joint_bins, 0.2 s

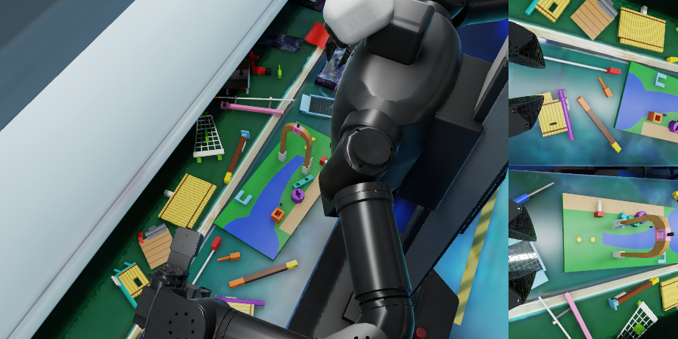R joints 62 -51 -52 -132 -11 11 76, 224 -351 223, 11 52 -85, 99 -16 3, 31. L joints 72 56 64 -117 13 -1 -79, 228 443 233, 9 -45 -89, -99 -13 -3, 30. Camera -68 731 1265, 26 -50 -83, -89 -46 0

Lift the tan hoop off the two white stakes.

121 132 142 145 115 110 121 83 125 125 114 128 140 126 140 82
